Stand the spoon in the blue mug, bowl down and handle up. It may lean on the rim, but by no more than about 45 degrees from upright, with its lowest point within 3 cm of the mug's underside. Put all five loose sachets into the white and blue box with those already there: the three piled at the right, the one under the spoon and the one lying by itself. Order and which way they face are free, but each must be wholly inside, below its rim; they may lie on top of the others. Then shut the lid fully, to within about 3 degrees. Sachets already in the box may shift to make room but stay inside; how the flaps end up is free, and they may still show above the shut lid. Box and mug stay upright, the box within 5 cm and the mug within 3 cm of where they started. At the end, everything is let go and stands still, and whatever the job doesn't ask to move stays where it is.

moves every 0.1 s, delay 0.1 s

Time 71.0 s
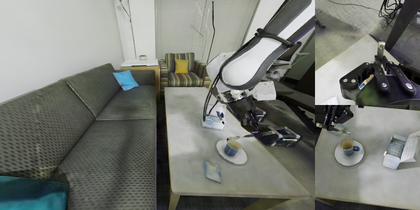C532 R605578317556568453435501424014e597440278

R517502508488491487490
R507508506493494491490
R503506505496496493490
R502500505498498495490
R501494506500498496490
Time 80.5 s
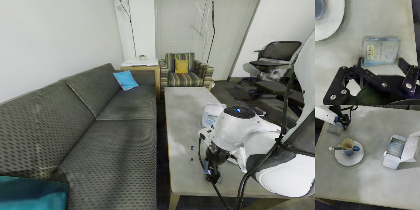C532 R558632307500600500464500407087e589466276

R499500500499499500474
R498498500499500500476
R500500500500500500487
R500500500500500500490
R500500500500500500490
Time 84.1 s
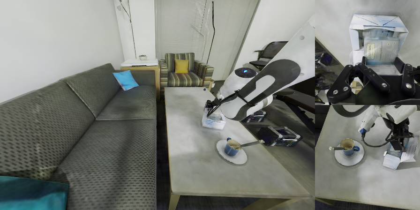C532 R597603390513587548403500526072e596474277

R507496504501504501490
R504499501
R502500499
hold
hold
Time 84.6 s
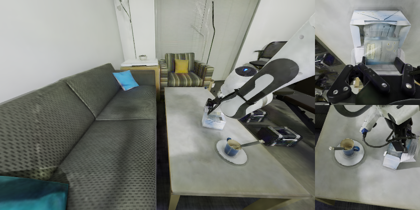C532 R599602391514587548404499529072e595475277

hold
R499504496501499499490
R499508493502499499490
R498513490504500499490
R497516488506500498490
R497515489507499498490
R497513490507499499490
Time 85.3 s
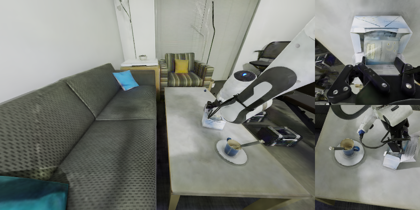C532 R598606388516585550405501530072e593478275

R498508494505499499490
R501502498504499500490
R502498501
R502498501
R502498501502499501516
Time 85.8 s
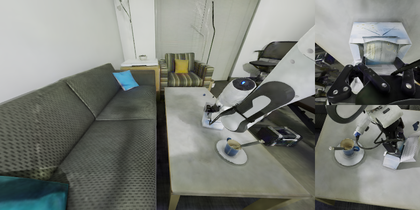C532 R597609386517584552404501530072e591481272

R502498501502499501516
R503498501501499501516
R504499500501500500507
R503499499
hold
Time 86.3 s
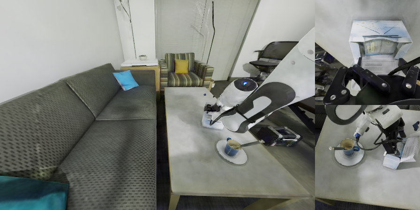C532 R598608387516583554404500529087e591482272

hold
hold
hold
hold
hold
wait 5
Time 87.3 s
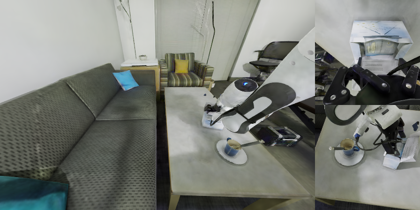C532 R597608386516583554404500529087e591480273

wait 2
R500491497
R498483494
R502467491493498503500
R505454489485495506500
R520456491474491511460
R536459496466488515460
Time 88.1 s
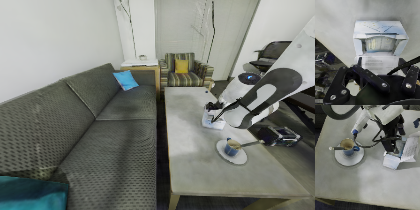C532 R598602383512588546404499528085e597469277

R545462501466487516460
R549465506471487515460
R538477506480489511468
R524491504487491508478
R507503503494494504488
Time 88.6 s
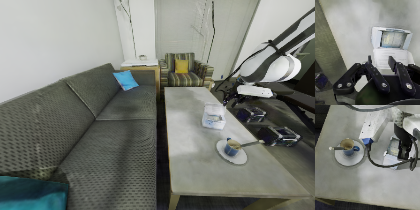C532 R615589383493599512402491520035e624451285

R500507503497496501500
R499508505499497500500
R502507507
R506506508
R508505509
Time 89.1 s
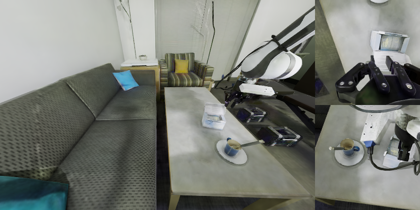C532 R613590381491599509402489517033e626452286

R508503510
R507500511
R505498510
R502496507
R499497504
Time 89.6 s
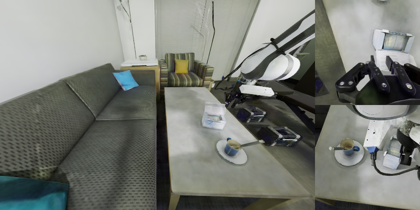C532 R616591384492599509402490516033e627455286

R497498501
R497499499
R499500498
R500500498
R501500498
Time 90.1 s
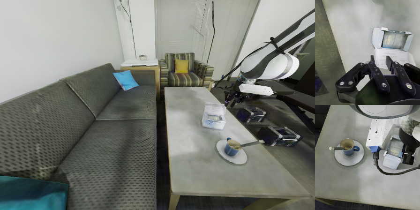C532 R615591384491599509402490516033e627455286

R501500498
R501500498
R500500498
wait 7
R500498500
R500507503
R501516506
R501526509
R501534513500500501500
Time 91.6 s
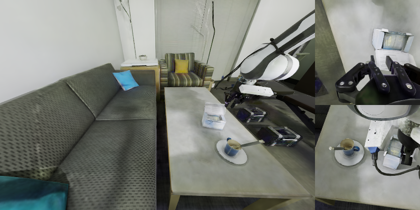C532 R615593384491599509402490516033e627458285

R501534514
R500531515
R499521514
R499513513
R498507511
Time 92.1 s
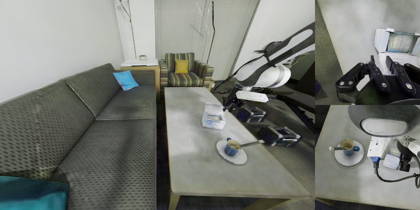C532 R616602385491599508402489517033e627468284

R498503509
R498502507500500500466
R498502505500499500466
R498502506500500500469
R498500507501500500479
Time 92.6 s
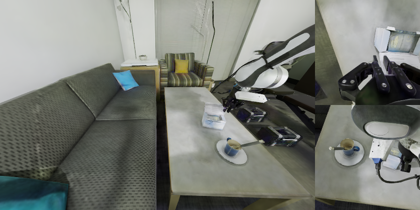C532 R616603386490599507402489517011e627472284

R499498506501500500489
R500497505
R500497501505500498500
R500497499509500497500
R500498496514500495497
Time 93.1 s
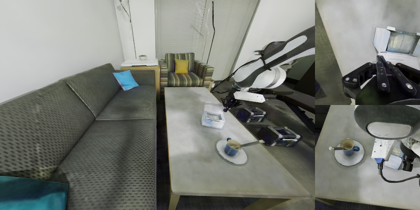C532 R615603389490599512402489516003e626473283

R501497489515500494497
R500496482515501494497
R499496478515502494497
R499496475515503494497
R500496474515503494497
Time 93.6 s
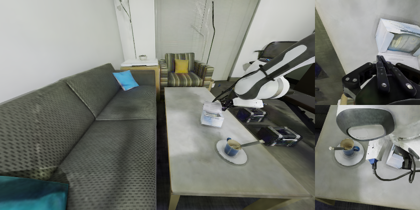C532 R614603391497594535401493511003e622470284

R501496474515504495497
R502496474515504496497
R503496475515504496497
R505496478516505496497
R506496482515505496497
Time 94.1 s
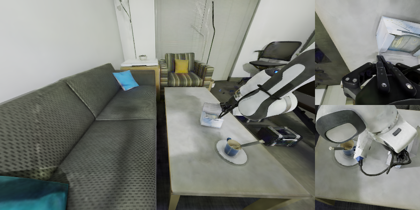C532 R612603387502585553400497509003e613470283

R507496485515505496497
R510496488510504498497
R512496490507504499497
R514496491503504500497
R515496492502505501497
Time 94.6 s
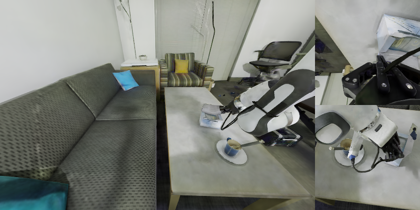C532 R610603385505578563400500508003e605474280

R515496492501505501530
R515496492501505501530
R514495493501504500528
R511494495501503500519
R506494497501502500509
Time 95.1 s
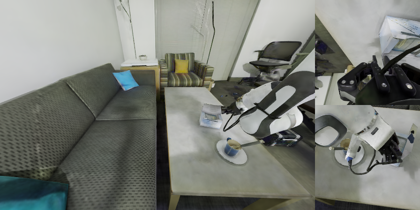C532 R614603383507577563401499512033e605474280

R501495499
R498495500
R498496501
R499497501
hold
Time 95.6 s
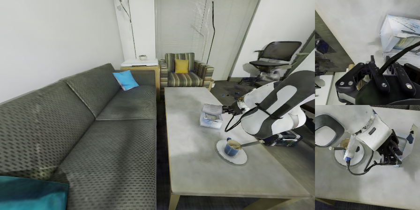C532 R614602383507577564401498513033e604473280

R501502499
R501503499
R500495493
R498486487
R497474478496505500500
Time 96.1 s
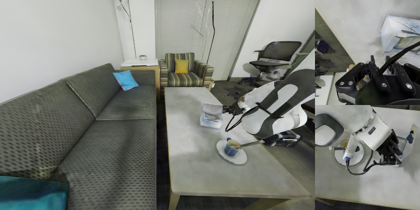C532 R615601382508577564401499514033e603470280

R495466472492511501500
R493466472491514501500
R493470474490513501500
R495480480492509501500
R500490486494505501500
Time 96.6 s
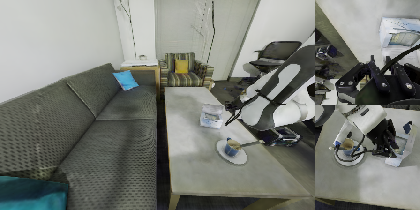C532 R612591375514581557403499526033e596458279

R505497491496503500500
R506501495497502500500
R504502498
R501502499
hold
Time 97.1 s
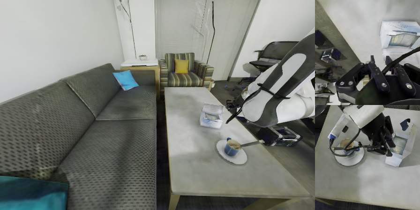C532 R613590373516583554404500529033e594454279

R499500502
R499500502
R499500502
hold
hold
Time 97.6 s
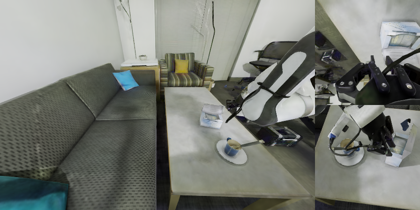C532 R613590373516583553404500529033e594453279

hold
R495498510
R489495519
R480489535
R473485548
R467483556
R464485560
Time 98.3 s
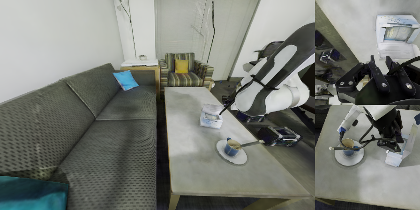C532 R608585383515584551404499530033e593454278

R470500554503499499500
R477515548504499499500
R487532539504498499500
R493543534504498498500
R492545521503498499500
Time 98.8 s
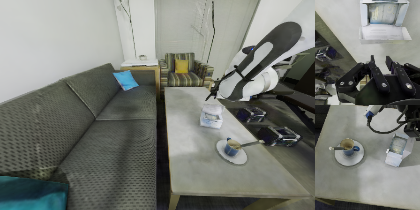C532 R601585398516584551405500531033e591463277

R490543510503498500500
R485533493503497500500
R483522481503498500500
R482516474503498500500
R482514468503499500500
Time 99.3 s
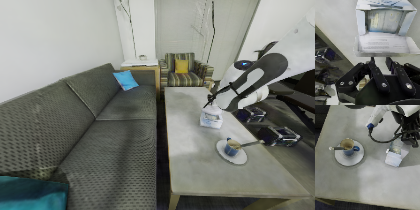C532 R598595396516584552404500530033e591474275

R485519466503499500500
R488523465
R492525472
R495528478
R498525487503499500500
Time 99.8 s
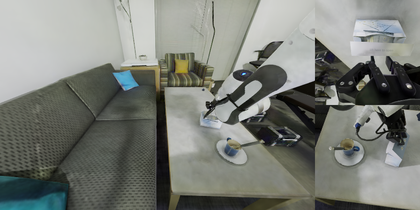C532 R593603385516584551405501530033e586475272

R499522493503499500500
R498514499504498500500
R496508504504498500500
R496505506504498500500
R496503506504498500500
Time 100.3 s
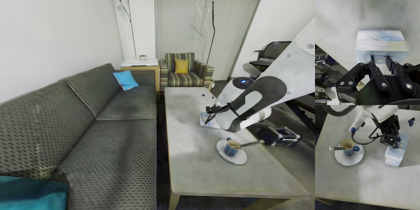C532 R594608382517585551405501530033e586479270

R497504505504498500500
R497504504504498500500
R497505503504499500500
R498504501
R498502501e502503500
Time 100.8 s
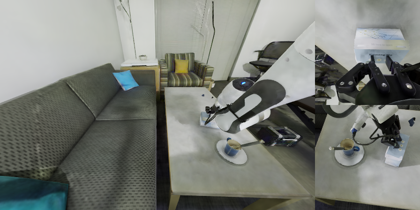C532 R593608383516583554404500529033e586480270

R498502499e503499502
R499502499
R501502498
R502502497
R502502497
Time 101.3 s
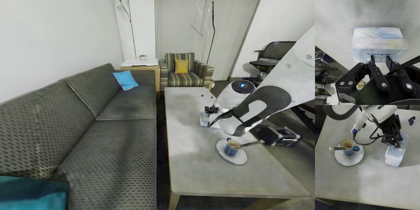C532 R593608384516582555404500529033e586482270

R502502497
R502502497
R502502497
R502502497
R501494495497500501500
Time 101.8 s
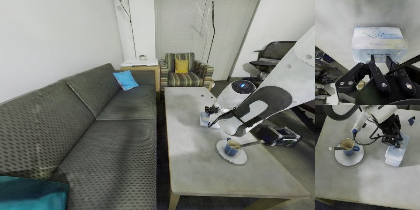C532 R593608384516582555404500529033e587481270

R501486494496500501500
R500470489491500503500
R498453484487500504500
R496441479485500504540
R493435473484499503540
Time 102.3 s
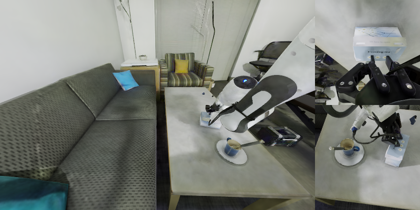C532 R593602384514585551405497530035e588472273

R492446469485498502540
R492459465487498501540
R495475467489498500533
R498486472492498500524
R500492477493497499515
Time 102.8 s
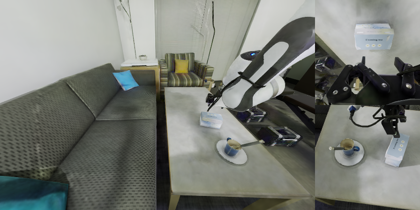C532 R590589380511589543405497531082e588454276

R500493482494497499506
R500492485495497499500
R499491487495497499500
R499491489496498500500
R500492493497499500500
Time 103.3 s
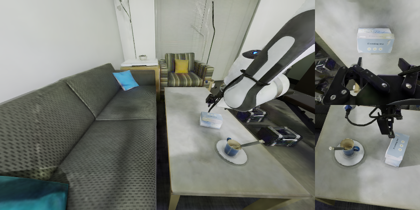C532 R590589377511591541404499529087e588451276

R501494496
R502498498
hold
R501503501
R500503502
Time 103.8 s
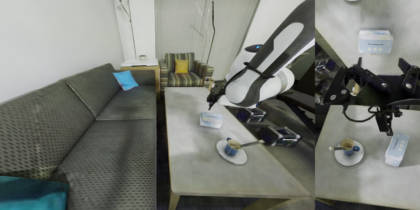C532 R591587375511592538404500529087e588447276

R499503503
R499502503
R499502503
R499502503
R499502503
R499502503
R499502503
R499502503
R499502503
R500501503
R500500502
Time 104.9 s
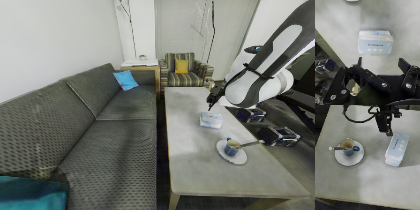C532 R590587375511592539404500528087e588448276

hold
R501499501
R502499501
R502499501
hold
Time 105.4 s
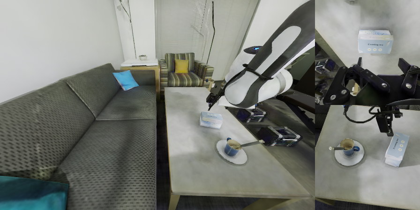C532 R590587376511591539404500528087e588448276

done
